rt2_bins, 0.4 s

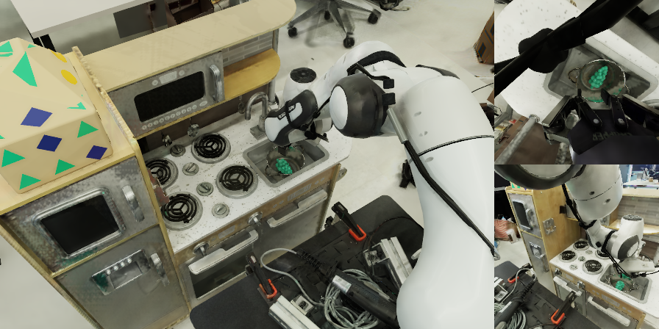R 693 -196 33, 14 -5 -99, -56 82 -12, 47. Camera 13 347 1006, 54 -31 -78, -50 -87 0

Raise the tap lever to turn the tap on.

0 130 126 144 120 132 185 115
